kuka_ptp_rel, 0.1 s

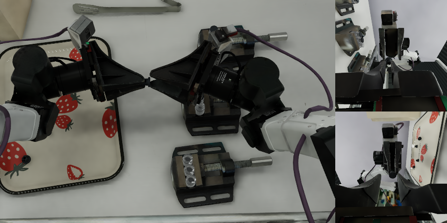R joints 26 105 42 64 -40 90, 330 11 183, 40 91 0, 0 0 -100, 40. L joints -15 107 42 63 60 -90, 330 49 173, 27 -96 -1, 3 0 100, 10. Camera -5 5 857, 37 -2 -93, -1 -100 2

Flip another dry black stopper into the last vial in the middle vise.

R: PTP_REL {A1 0.00, A2 0.05, A3 0.02, A4 0.04, A5 0.03, A6 0.00}
R: GRIP(40.0)
L: GRIP(0.0)
